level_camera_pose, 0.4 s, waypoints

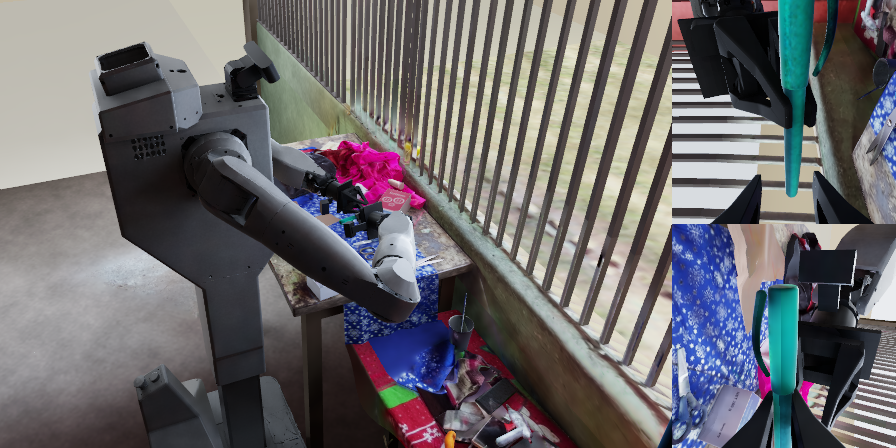R 71 1083 1624, -50 35 79, -17 -94 31, 10. L 89 1079 1670, 70 2 -71, -1 100 3, 31. Camera 1437, 0 56 83, 100 0 0
R518771656450535579483406531010 L522770668570502429499600503031

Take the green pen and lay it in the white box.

R513774645461569561465427559000 L510767686574518436488598515032
